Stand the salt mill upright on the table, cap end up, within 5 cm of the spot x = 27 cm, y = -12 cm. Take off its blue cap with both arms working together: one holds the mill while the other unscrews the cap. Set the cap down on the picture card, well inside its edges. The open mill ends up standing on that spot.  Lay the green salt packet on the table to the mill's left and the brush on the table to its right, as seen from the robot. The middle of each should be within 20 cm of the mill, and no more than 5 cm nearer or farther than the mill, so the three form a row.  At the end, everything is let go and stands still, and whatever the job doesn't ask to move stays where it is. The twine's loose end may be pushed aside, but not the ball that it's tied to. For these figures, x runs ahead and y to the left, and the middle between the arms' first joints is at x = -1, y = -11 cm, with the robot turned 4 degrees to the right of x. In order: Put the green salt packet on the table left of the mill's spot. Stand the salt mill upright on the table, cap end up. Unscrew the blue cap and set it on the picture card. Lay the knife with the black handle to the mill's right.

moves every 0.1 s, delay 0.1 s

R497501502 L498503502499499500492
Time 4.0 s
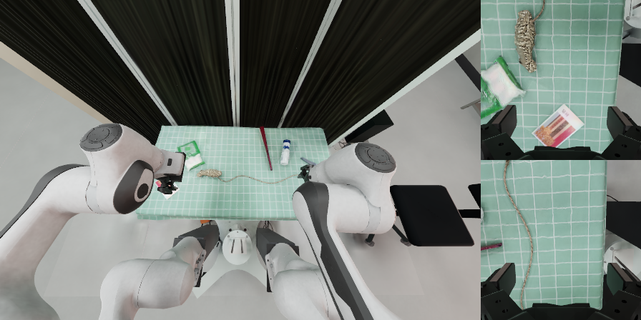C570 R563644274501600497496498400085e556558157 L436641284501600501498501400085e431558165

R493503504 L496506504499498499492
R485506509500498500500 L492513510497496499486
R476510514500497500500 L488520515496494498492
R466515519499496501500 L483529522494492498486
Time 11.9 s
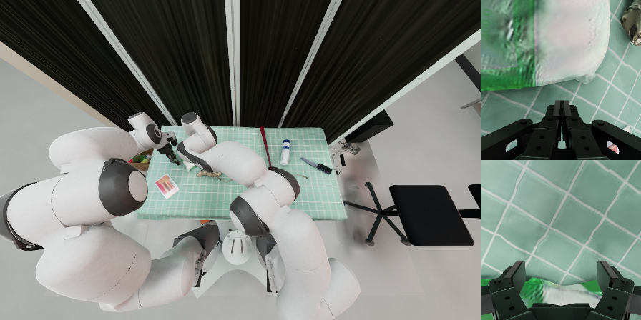C570 R443709341497600495549497413067e518603260 L404705321526590465544456422001e421573256

R494510503502503502500 L497516511503502499499
R494510504503503502500 L497516511503502499499
R494511504503503502500 L497516511502502499499
R494511503502503501500 L497516510502502498499
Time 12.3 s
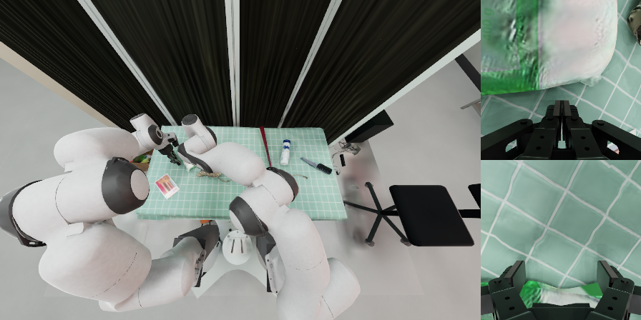C570 R442711341497600495548497413067e518604260 L404708321526590465544457421001e421574258

R494511503502502501500 L497516510502502498499
R494508504502502501500 L496514511502502499499
R494506505503503502500 L496512512503502499499
R494504506503503502500 L496510512503502499499
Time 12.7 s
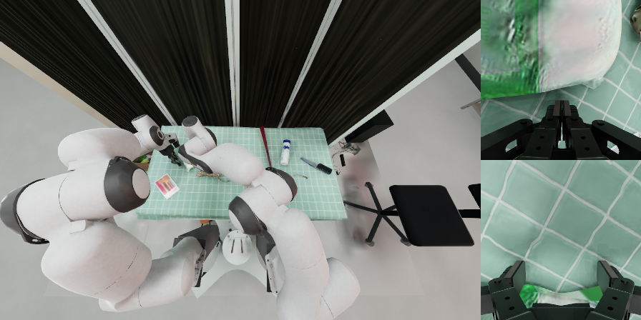C570 R442713340497600495549497413067e517605260 L405710321526590465544457422001e421574258

R494503505502503502500 L496509512503502499499
R495503504502503502500 L496509511502502499499
R495503504502503502500 L496509511502502499499
R495503504 L496508509
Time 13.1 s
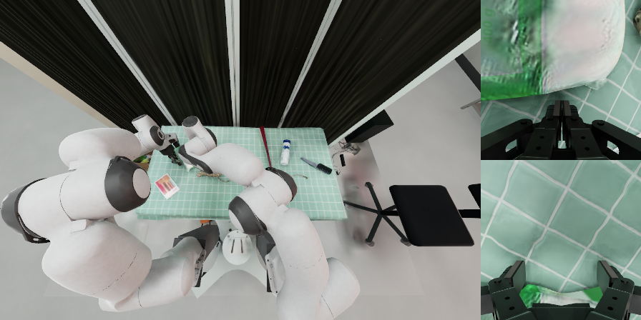C570 R442713341497600496548498412067e517605260 L404710322526590466544457421001e421575259

R497502502 L497507506
R498501501 L498504504
L499501502
hold
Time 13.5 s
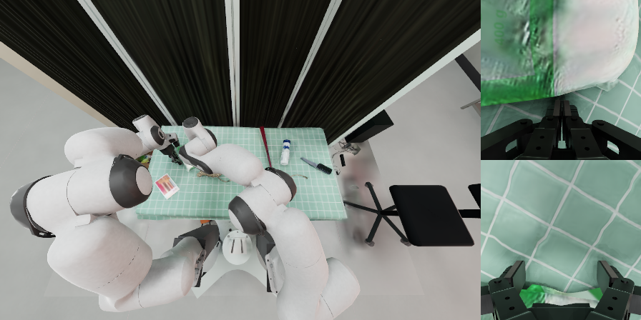C570 R441714342495600497546500411067e517606260 L404712324526590466543458420001e420577260

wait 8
R499500499 L500500499
R498500499 L500501499
R496500497 L500504499
R493500496 L500506499
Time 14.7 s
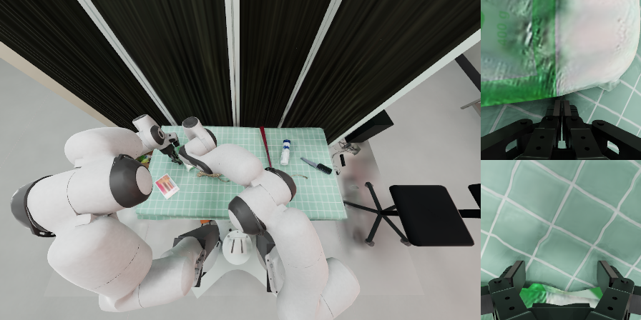C570 R440714342495600498546500411067e517606260 L403712324526591466542458420001e420577261

R491500495 L500508499
R489500494 L501509499
R488501494 L503509500
R488501494 L505509501
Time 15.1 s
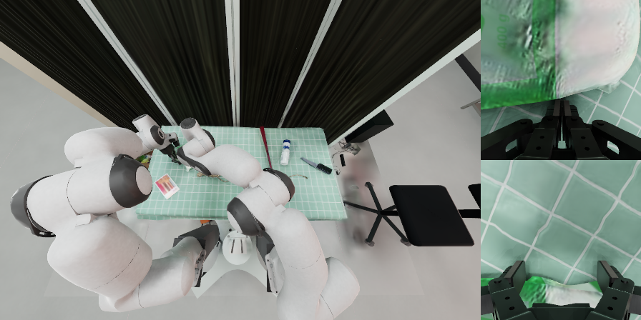C570 R438714340495600498546500411067e516606260 L403712324526591466542458420001e420577261

R486501493 L510508503
R484501492 L514508505
R482499491 L518505506
R480498490 L521503508
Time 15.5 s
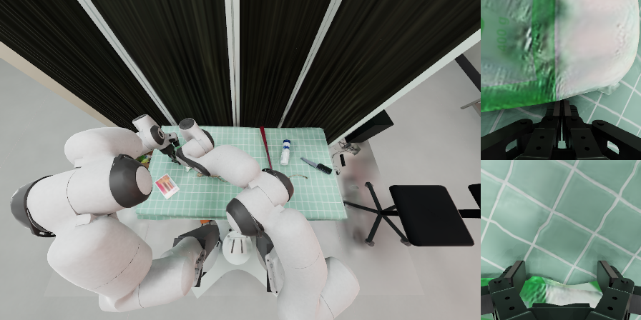C570 R438714340496600498547500411067e515606259 L403712324526591466542458420001e420577261

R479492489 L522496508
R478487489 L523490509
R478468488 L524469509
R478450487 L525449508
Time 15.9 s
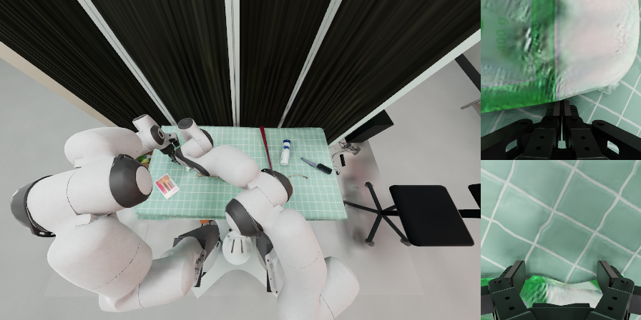C570 R437713341497600499546500411067e515606259 L404712324526591466542458420001e420576260

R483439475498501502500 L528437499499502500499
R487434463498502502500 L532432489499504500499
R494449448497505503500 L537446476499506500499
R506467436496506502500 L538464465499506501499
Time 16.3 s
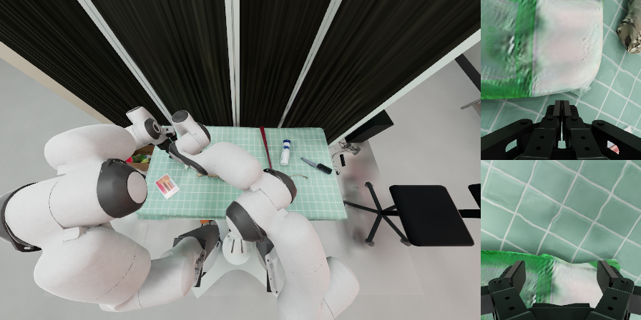C570 R435699341496600501544502410067e516600257 L407698326526591467539459418001e422571255

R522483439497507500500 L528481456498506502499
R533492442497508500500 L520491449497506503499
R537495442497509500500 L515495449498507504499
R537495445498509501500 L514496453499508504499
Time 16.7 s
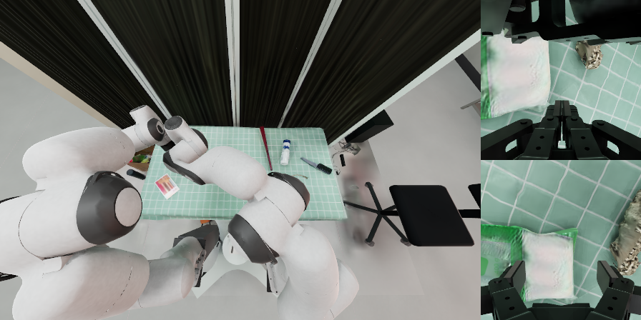C570 R435694327496600500539501408067e518587250 L417692318526590464534457416001e426564247

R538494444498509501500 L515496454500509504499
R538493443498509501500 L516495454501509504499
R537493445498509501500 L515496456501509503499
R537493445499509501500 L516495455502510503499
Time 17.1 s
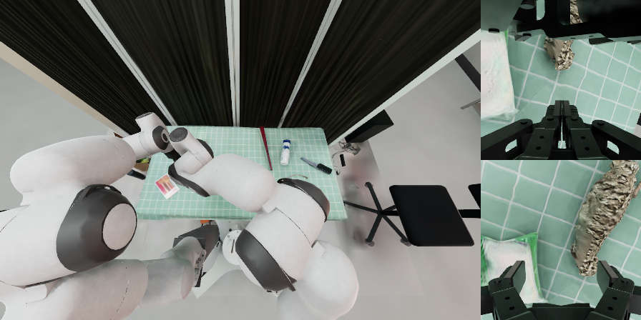C570 R442694314496600499532501405067e522577244 L423692307523589462528456415001e428560240

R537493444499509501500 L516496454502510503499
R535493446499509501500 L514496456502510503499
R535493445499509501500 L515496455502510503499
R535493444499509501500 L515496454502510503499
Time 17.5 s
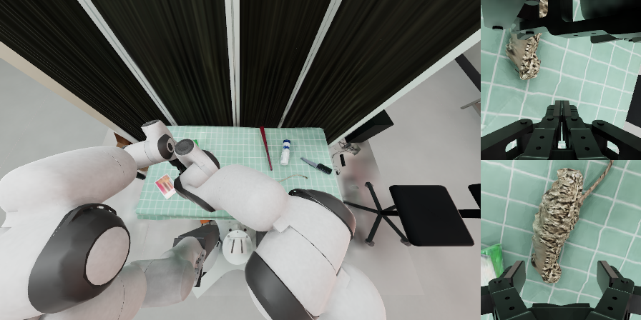C570 R449694302496600499525500403067e527569236 L429692297520589460522456413001e430556233

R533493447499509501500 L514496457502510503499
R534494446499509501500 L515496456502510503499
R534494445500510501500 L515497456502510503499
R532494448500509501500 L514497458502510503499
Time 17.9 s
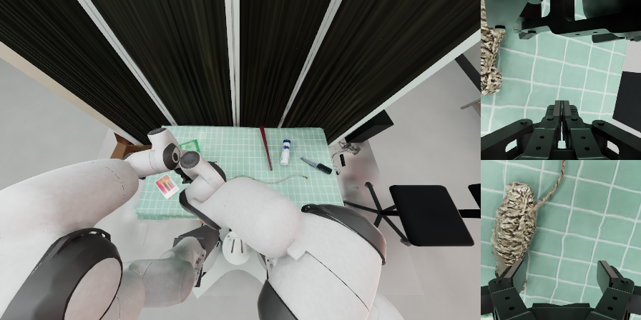C570 R455694290496600499517500402067e530563229 L435691287517589459515456411001e431553225

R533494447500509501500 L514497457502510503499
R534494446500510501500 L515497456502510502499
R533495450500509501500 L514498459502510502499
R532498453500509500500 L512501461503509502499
